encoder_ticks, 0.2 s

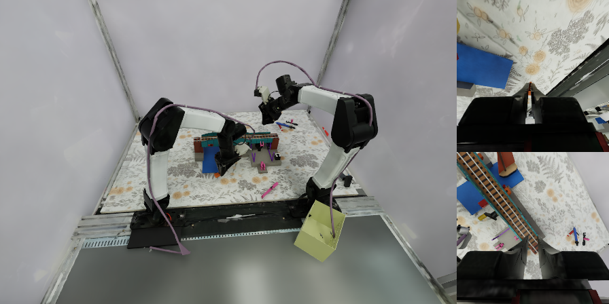R joints 14 88 74 -35 -21 -36, 373 -163 188, 51 50 -70, 80 -58 16, 20. L joints -53 106 74 -55 6 11, 182 48 54, -4 -11 -99, -90 -42 9, 7. Camera -381 67 707, 73 -6 -69, -8 -100 0
2206,3049,2887,1646,1812,1644,20,1444,3255,2891,1427,2119,2176,7

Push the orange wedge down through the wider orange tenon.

2268,2940,2782,1696,1887,1640,21,1493,3263,2978,1386,2197,2063,0
